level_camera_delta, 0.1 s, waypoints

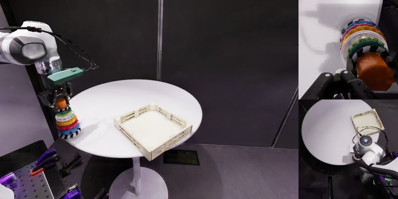R -400 367 606, 0 100 0, -45 0 -89, 59. Camera 528, 0 48 88, 100 0 0

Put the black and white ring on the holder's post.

R503501502500500499460
